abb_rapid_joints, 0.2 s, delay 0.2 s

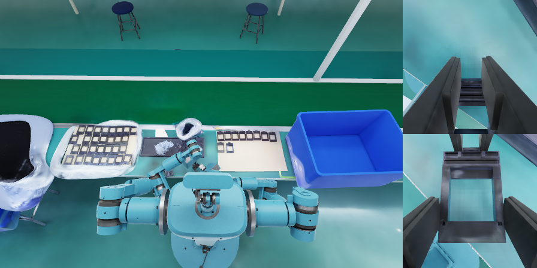R joints 127 -94 4 101 12 -81 -131, 348 35 42, 40 41 -82, 71 -70 0, 51. L joints -113 -106 151 -91 -14 116 -113, 401 88 38, 0 1 -100, 72 -69 0, 17. Camera -166 12 1403, 51 2 -86, 2 -100 -1
T_ROB_R: MoveAbsJ [127.4,-93.7,3.9,101.0,11.8,-81.0,-130.5], vmax, fine, tool0;
T_ROB_R: g_MoveTo 51.2;
T_ROB_L: MoveAbsJ [-113.4,-105.6,150.8,-91.3,-14.2,115.8,-113.4], vmax, fine, tool0;
T_ROB_L: g_MoveTo 16.7;

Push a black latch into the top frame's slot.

T_ROB_R: MoveAbsJ [127.4,-93.8,4.1,101.0,11.6,-81.0,-130.3], vmax, fine, tool0;
T_ROB_R: g_MoveTo 40.3;
T_ROB_L: MoveAbsJ [-113.4,-105.6,150.7,-91.3,-14.4,115.7,-113.4], vmax, fine, tool0;
T_ROB_L: g_MoveTo 30.1;
